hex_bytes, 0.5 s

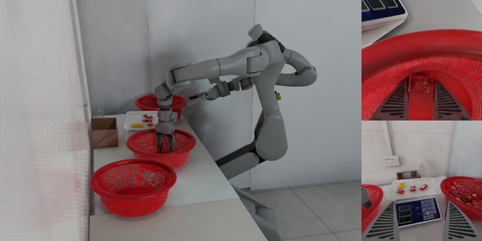R 53 646 2102, -92 38 10, 11 1 99, 119. L -79 844 1832, 0 100 0, 87 -1 -50, 65. Camera 868, 0 34 94, 100 0 0

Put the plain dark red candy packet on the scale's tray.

800800800800800800020800800800800800800916
